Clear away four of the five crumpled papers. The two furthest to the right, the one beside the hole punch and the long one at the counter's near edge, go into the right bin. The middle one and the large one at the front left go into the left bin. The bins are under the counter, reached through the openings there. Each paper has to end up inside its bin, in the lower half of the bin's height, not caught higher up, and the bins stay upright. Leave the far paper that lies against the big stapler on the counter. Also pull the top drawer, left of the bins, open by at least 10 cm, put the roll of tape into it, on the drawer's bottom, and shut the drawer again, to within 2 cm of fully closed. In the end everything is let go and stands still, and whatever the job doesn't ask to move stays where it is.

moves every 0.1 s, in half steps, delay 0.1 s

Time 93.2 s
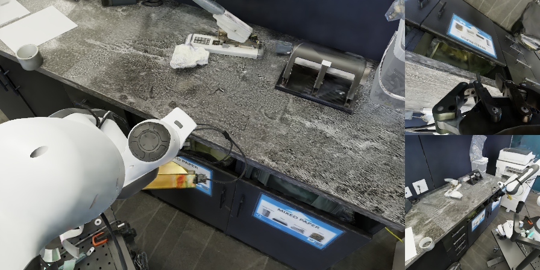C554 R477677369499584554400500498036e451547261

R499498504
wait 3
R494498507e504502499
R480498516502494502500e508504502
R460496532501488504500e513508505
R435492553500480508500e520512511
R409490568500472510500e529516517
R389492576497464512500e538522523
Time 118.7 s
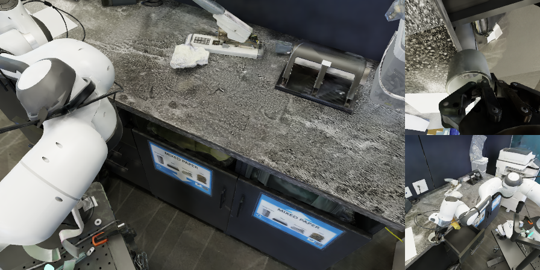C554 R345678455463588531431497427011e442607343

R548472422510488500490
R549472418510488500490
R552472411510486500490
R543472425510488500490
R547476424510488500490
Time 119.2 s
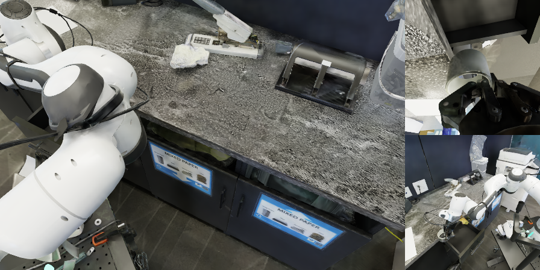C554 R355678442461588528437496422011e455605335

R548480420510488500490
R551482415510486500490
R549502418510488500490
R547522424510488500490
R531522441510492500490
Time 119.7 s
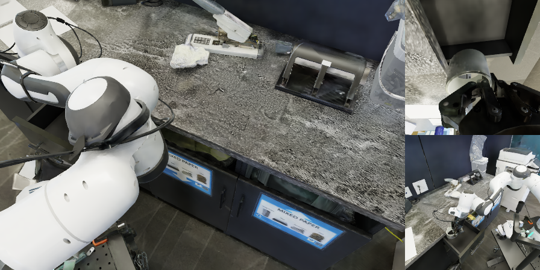C554 R365680430458587525443496418011e467604326

R516542463510494500490
R504554480510496500490
R496568491512498501490
R490548498512498503490
R487550503511500505490
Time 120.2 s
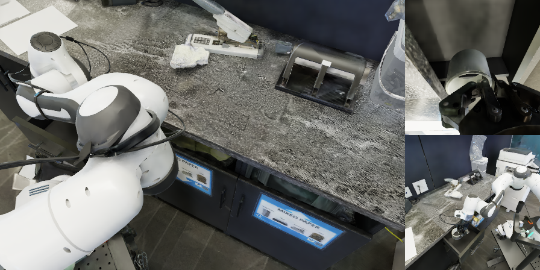C554 R370693423459588523446497416011e470606323

R486554509511500505490
R486564515511502505490
R484552515511502506490
R484546517511502506490
R484538519511502506490
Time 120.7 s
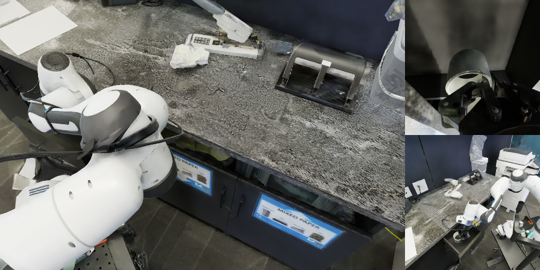C554 R370707422460589522447497415011e469612325

R486532519511502506490
R486526519511502506490
R484518517511502506490
R484506515513502507490
R485500513513500507490e490492510
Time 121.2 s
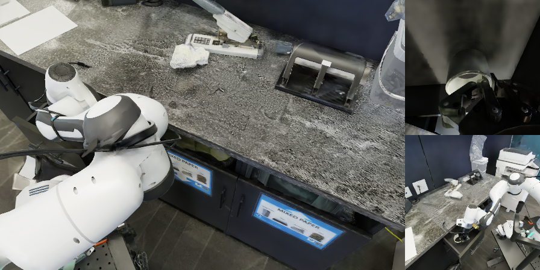C554 R371717423460589522446497416011e467618327

R485498513511500506490e488486510
R485498511511500505490
R486496509509500504490
R488496510509500504490
R489498506509500504490
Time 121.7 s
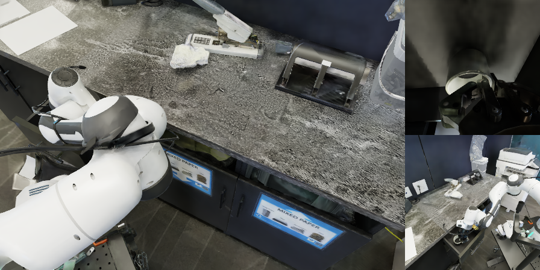C554 R370720424459588524446497416011e466619328

R491498504507500504490
R491498502508500502490e490482508
R491498502508500502490e490482508
R491498502508500502490
R492500500508500502514
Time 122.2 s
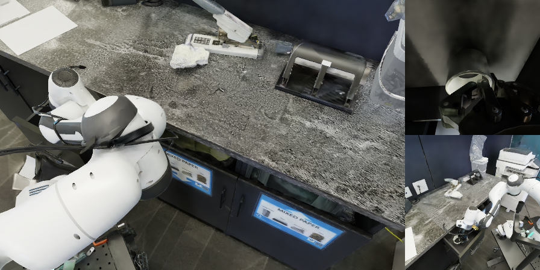C554 R370720425458587525446498416011e466619329

R492500498506500501514
R494500499506500501514
R491492502508500502505
R493482505508500502500
R497480503506500499500
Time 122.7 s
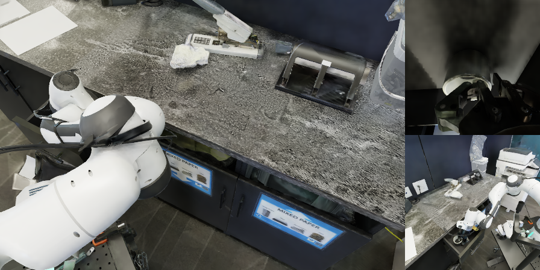C554 R369722424457587525446498416025e465619329

R502482502
R502488498
R503494495
R502500492
R499502494
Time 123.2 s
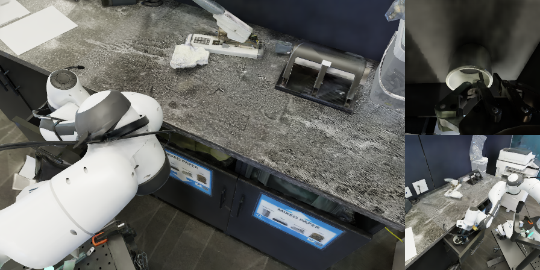C554 R369719425458587527446501416025e464617330

R499502496
hold
hold
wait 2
R513456487
R526410473
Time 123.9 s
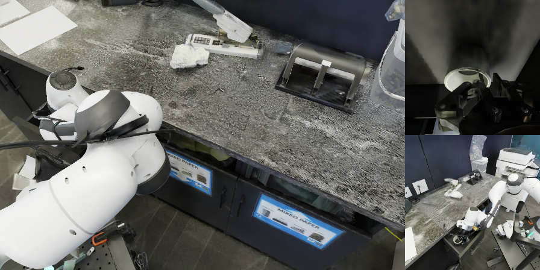C554 R369719425458587527446500416025e465615329

R533374450501496496488
R541354427500490490488
R528372398494488480482
R516394379491486476491
R495438374485488476491
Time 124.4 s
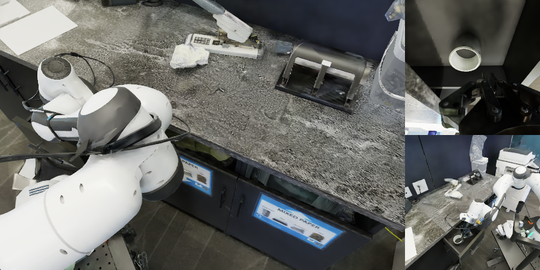C554 R372698417457586529448503414008e472604320

R481470381482494478500
R472490392482498480500
R480492424485500484500
R480502434487500483500
R479512438488500479500
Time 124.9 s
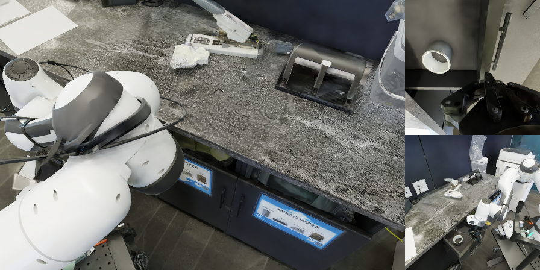C554 R367694397464591520452501412002e471590316

R477514444490500479498
R486536468498502473498
R499558494507502467498
R510570510512502464498
R514548530514502466498
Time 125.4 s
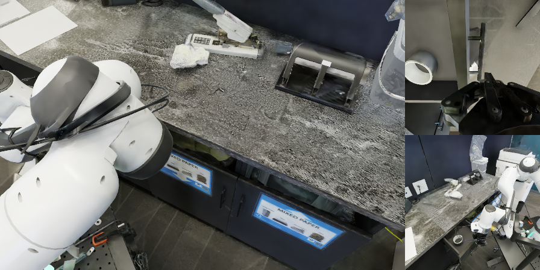C554 R363702386476596517452503412002e465586320

R518522547517502471498e452486534
R522500560519502471498e460484524
R525492563518502473498
R533492575521502472498
R538494586522502472498
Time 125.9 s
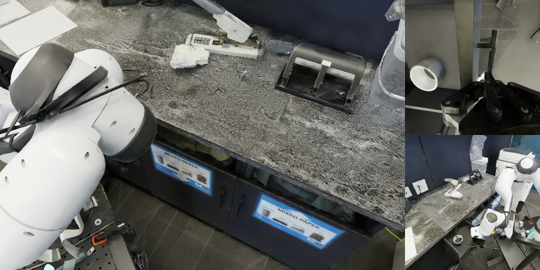C554 R366708390491597524453517414002e458585326

R544496600527504471498
R551494613527504471498
R551492612526504473498
R554490618526506473498
R556490619528506473498
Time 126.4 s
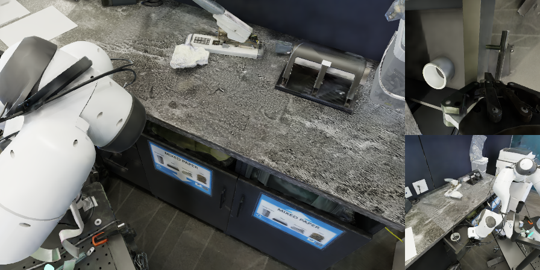C554 R372710402503593536455534417002e453584329

R551490612526506475498
R553490612528506475498
R553490614528506473498
R550492609528506475498
R553492612528508475498
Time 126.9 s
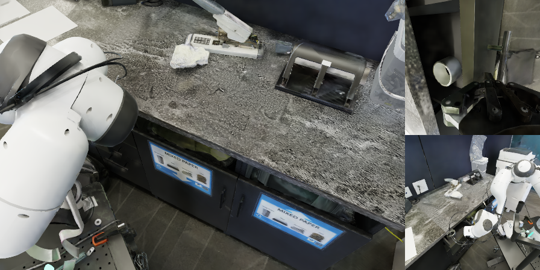C554 R381710417515586550459551424002e449585332

R551492612528508475498
R548494607526508477498
R542496597523508480498
R533500583518506483498
R527502571515506487498
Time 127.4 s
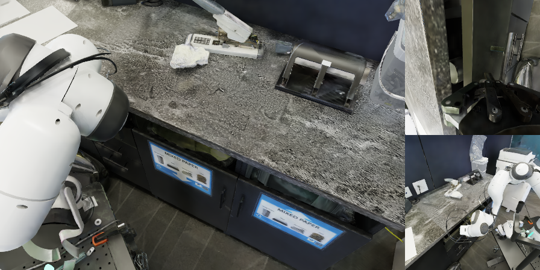C554 R389709432525575561464566434002e444586335

R521504562513506488498
R516504549510506492498
R513504544508506493498
R509504541506504493498
R509504541506504493498
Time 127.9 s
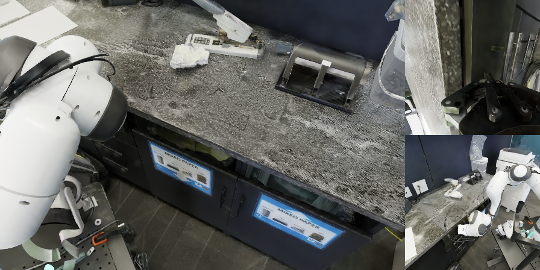C554 R392709438528570565466571438002e443588337

R511504541508504493498
R511506541508504493498
R510506537506504493498
R507506532503506495498
R505506526503506495498
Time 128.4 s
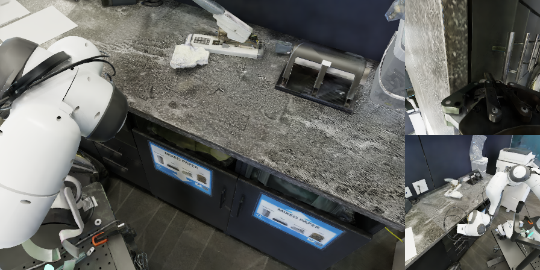C554 R394709441529568567468573440002e443589337

R503508523503504495498
R502508521503504495498
R502508521503504497498
R500508518
R497508512
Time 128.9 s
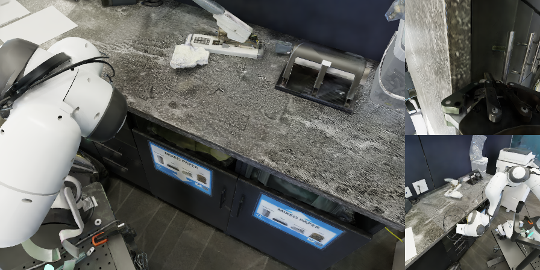C554 R395709443531567567468574441002e443590338

R497506505
R498504502
hold
hold
hold
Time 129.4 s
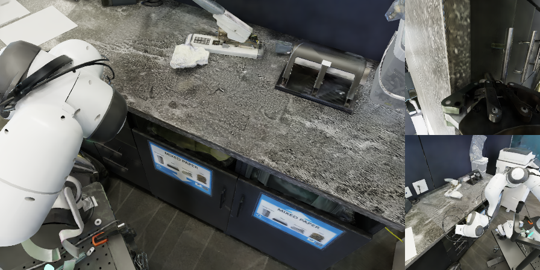C554 R394710444532567568467575442002e442592339

R493484474496500499519
R487470448496500501519
R483456427494500501517
R489442401484498507540
R496432376473498511533
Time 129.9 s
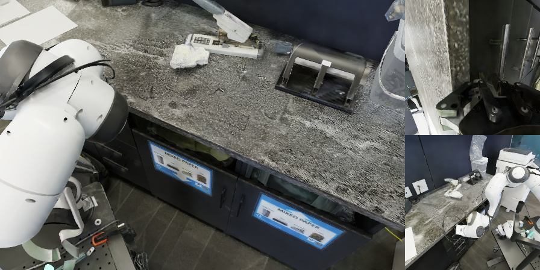C554 R391707442531567567466574442023e444591337

R506424362466498515540
R507420356464496517540
R509442383473496512540
R509466412482496506534
R505488438489496502525
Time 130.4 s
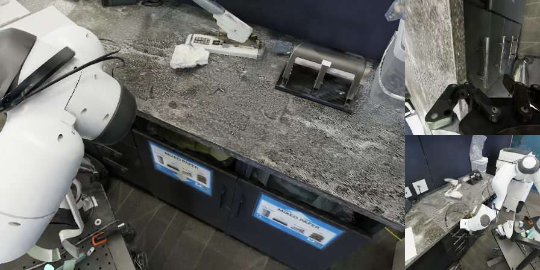C554 R391695427524579556460561431068e450579328

R498498452492496500515
R494500460492496500505
R497498465494498501500
R502494472
R508490483
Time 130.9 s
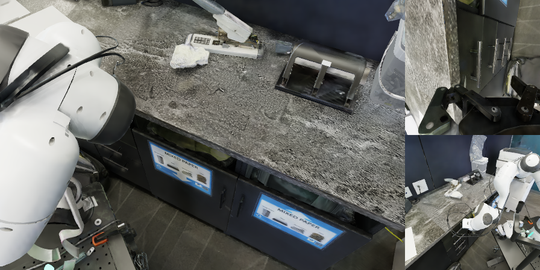C554 R390695421522582553460557428088e450575325

R510490494
R508494500
R503498503
hold
R496504501
